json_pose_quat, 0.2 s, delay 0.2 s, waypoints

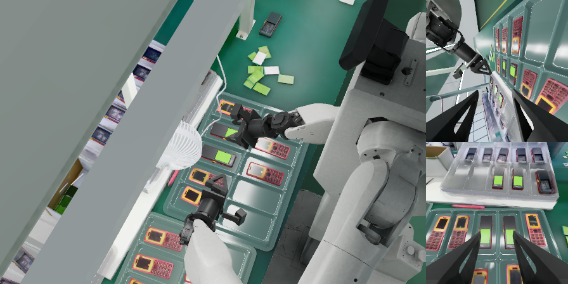R 423 -38 133, 77 5 -64, 6 -100 0, 59. L 373 158 163, 5 -93 -37, 2 37 -93, 63. Camera 136 723 1604, 20 -42 -89, -91 -42 0
{"right": {"position": [0.423, -0.038, 0.133], "rotation": [0.015, -0.906, -0.027, -0.423], "gripper": 0.059}, "left": {"position": [0.373, 0.158, 0.163], "rotation": [0.026, -0.005, 0.828, -0.560], "gripper": 0.063}}

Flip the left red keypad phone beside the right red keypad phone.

{"right": {"position": [0.417, -0.042, 0.133], "rotation": [0.016, -0.905, -0.031, -0.424], "gripper": 0.060}, "left": {"rotation": [0.028, -0.007, 0.826, -0.563]}}
